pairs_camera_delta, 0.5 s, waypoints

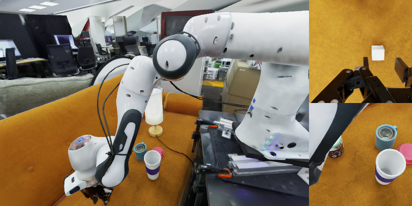R -241 445 554, 3 91 42, 99 4 -16, 47. Camera 732, -4 -88 -48

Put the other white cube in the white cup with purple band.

position x=+1 y=+20 z=+5 rotation rx=+0.2 ry=-1.9 rz=-1.1 grip=+1
